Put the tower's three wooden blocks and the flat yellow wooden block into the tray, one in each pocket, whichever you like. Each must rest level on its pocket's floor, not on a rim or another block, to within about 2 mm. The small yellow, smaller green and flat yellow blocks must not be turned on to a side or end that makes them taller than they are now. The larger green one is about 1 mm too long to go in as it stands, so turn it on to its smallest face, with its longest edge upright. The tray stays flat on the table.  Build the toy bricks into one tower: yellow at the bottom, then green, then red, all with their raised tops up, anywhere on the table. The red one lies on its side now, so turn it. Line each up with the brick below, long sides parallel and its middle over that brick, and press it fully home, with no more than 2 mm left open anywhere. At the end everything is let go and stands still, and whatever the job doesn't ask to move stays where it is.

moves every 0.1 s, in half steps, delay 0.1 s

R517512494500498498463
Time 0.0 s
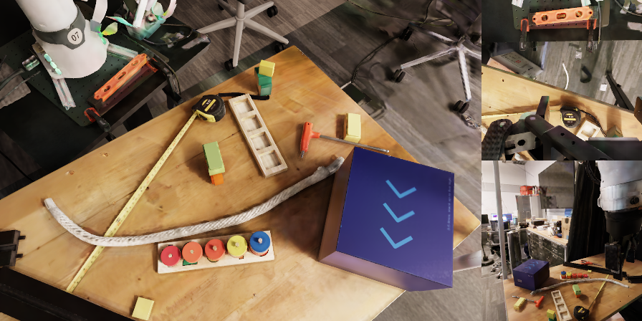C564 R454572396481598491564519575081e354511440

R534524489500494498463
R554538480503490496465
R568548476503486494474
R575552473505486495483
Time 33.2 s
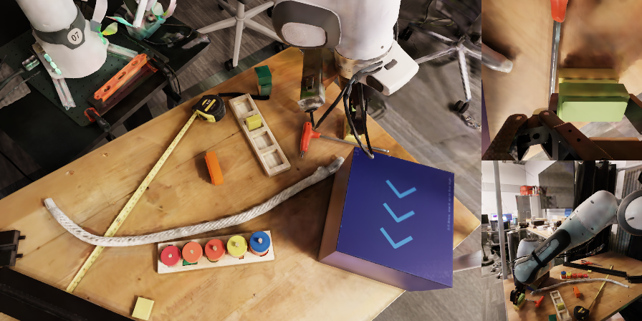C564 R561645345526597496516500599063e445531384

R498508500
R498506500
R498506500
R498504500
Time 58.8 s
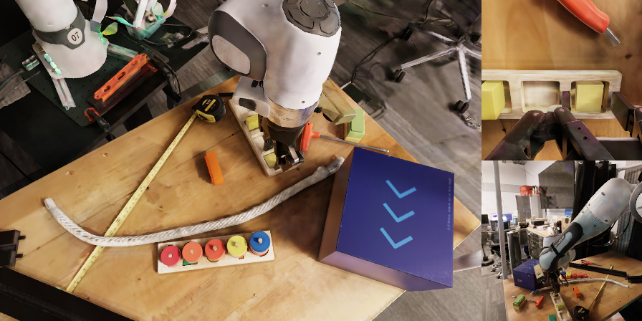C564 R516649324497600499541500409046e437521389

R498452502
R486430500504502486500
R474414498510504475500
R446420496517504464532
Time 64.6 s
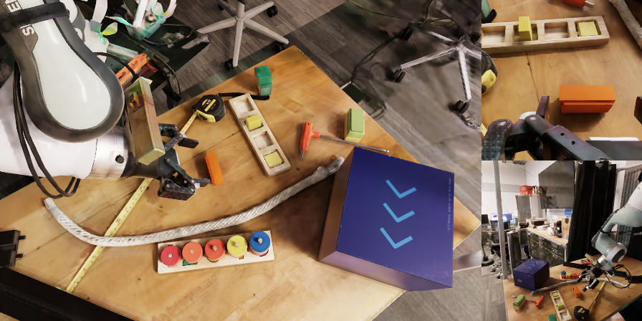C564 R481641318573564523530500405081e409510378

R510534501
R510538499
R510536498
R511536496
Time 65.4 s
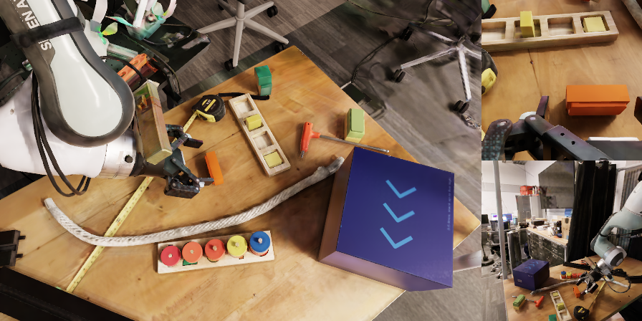C564 R483646320573564523530500405081e411511376

R512528488
R512526486
R512524486
R512522486
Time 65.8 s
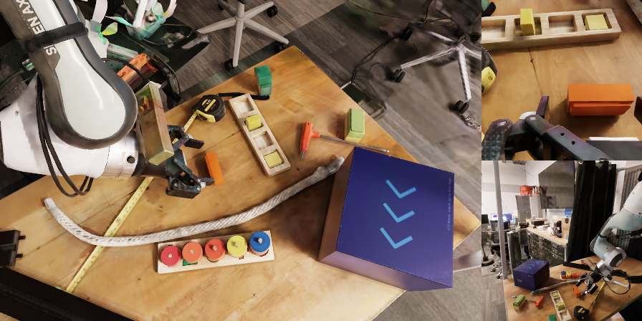C564 R483647320573564523530500405081e412512375

R510520485
R510518485
R510518485
R508518489
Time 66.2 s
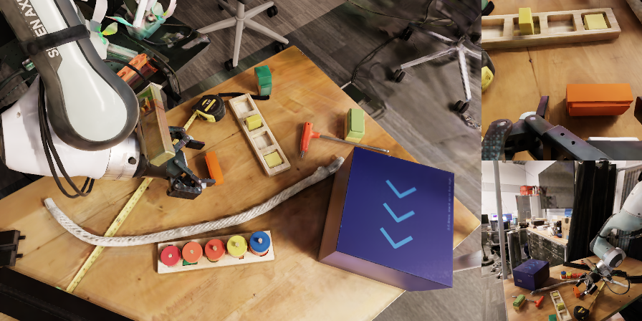C564 R484647320573564523530500405081e412512375

R507514493
R505508497
hold
hold
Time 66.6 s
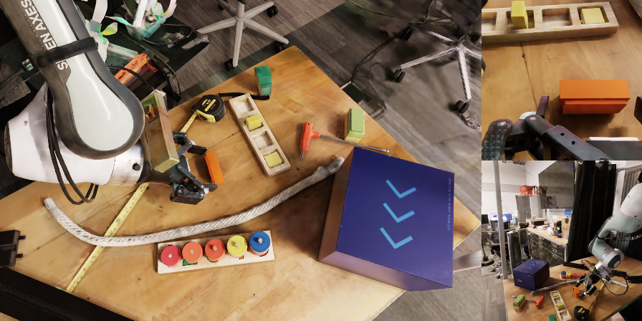C564 R485650318573565523530500405081e414514373

R500494502
R499496504
R499496504
R499496504
R497496504
R497496504
R498496502
R498496502
R497496504
R497496504
R497496504
R497496504
R497496504
R497496504
R498498502
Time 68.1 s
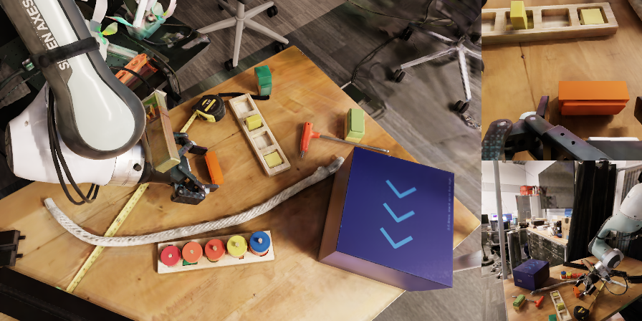C564 R485650318573565523531500405081e414514373

R500498502
R500500502502498500460
R500500500502498500460
R500500500502498500460
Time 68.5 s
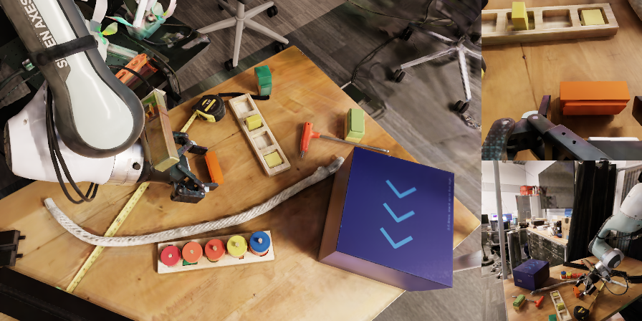C564 R485649319573565523531500405078e414514373

R500500500502498500460
R500502500502498500460
R500502502502498500460
R500502500502498500460
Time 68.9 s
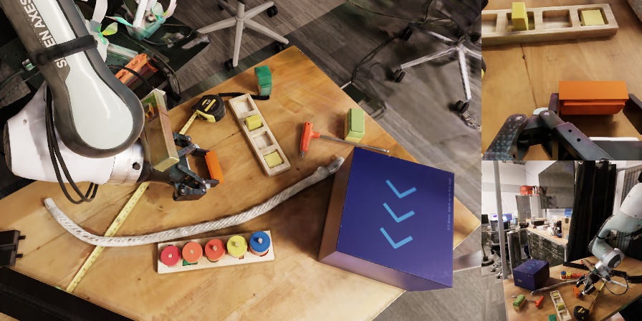C564 R485649319573564523531500405063e414514374

hold
hold
hold
hold
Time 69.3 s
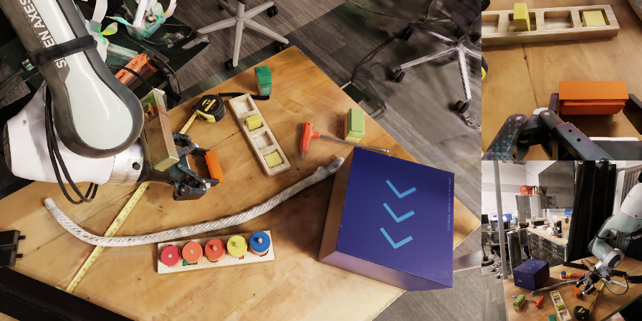C564 R485649319573564524531500405063e414514373

R502480498
R504458499
R514444502497488508490
R521434507494474513490
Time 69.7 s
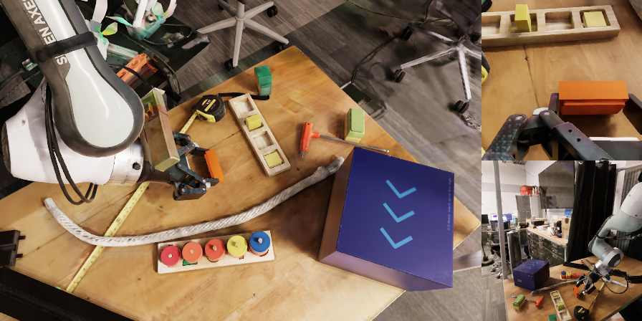C564 R485648319572565525533501405063e413513374

R535438511489464519490
R542446514487460520490
R548460515485458522490
R550470518485456522490
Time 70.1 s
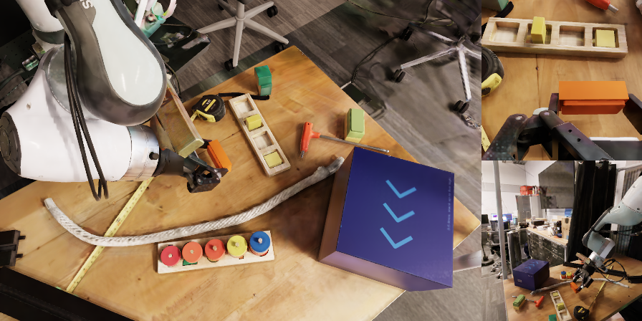C564 R488640321559573534550501413063e412511378

R550476516483454522490
R553480514483454520490
R555486512481454517490
R559492511481454517490
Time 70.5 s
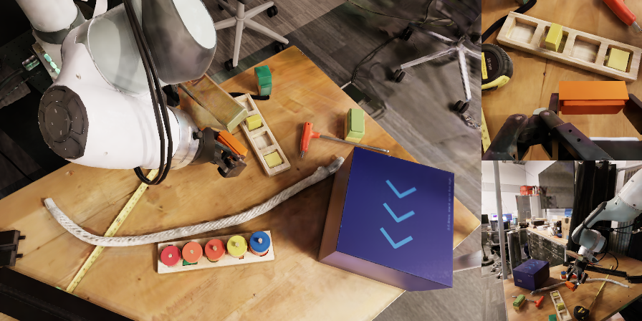C564 R494636324543581539567500426063e415511380

R561498511479452517490
R563500511478452515490
R565500512478452513490
R567498514478452513490
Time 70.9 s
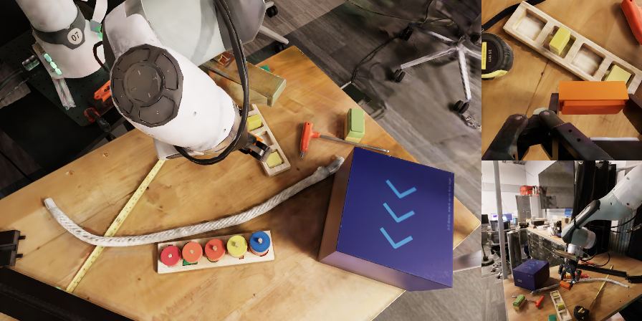C564 R500633326525589537583500444063e419512382

R567498514476452511490
R567496514476452509490
R567496514477450507490
R567496514475450506490
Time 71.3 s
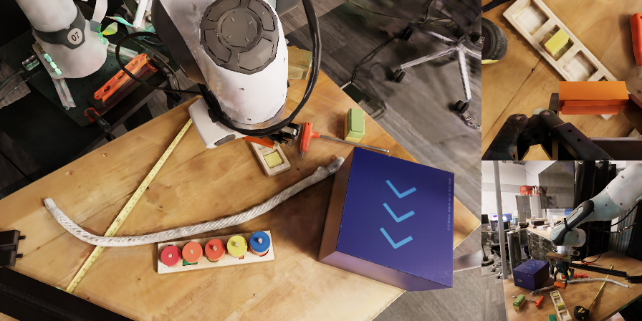C564 R507632328510595529594500466063e424514383

R567498514475448504490
R566498516476446500490
R568498516474444498490
R571500513474444496490
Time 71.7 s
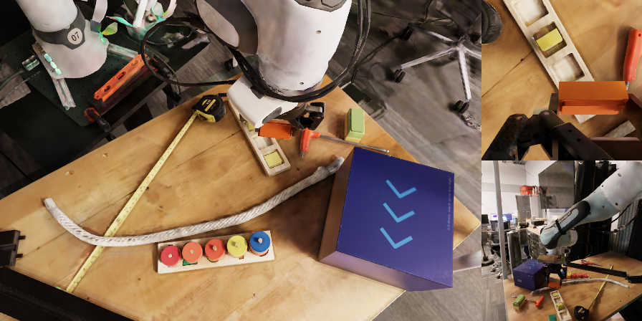C564 R515631330500598517599502488063e428515386

R573500513473444492490
R575500515473444492490
R574500517473444490490
R572498519473444488490
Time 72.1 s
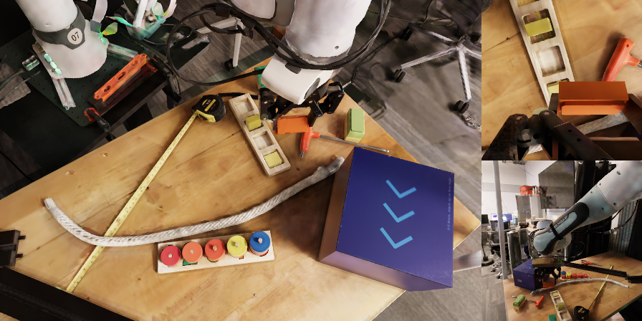C564 R522629332497600503599502512063e430516389

R572498519476442486490
R568500520476442486490
R565500524476442484490
R563500525476442482490
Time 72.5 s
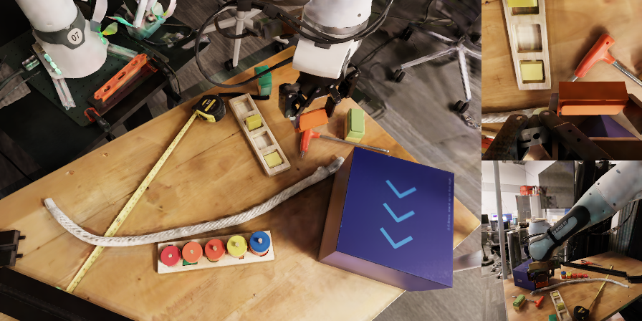C564 R532627334502599489593502537063e431516392

R560500529478442483490
R558498531479442481490
R558496531481442479490
R556496533481442479490
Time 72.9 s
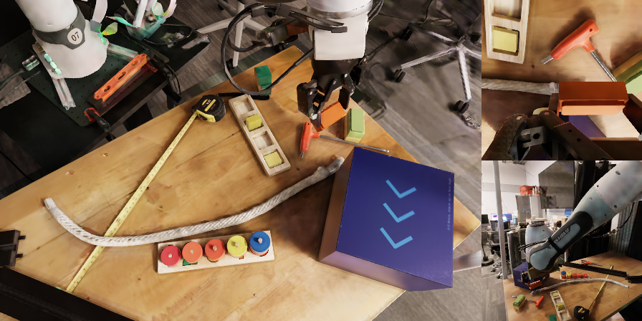C564 R542627336516596478579501561063e432516393

R556496533481444477490
R556496533481444477490
R554498530483444475490
R554502528484442473490
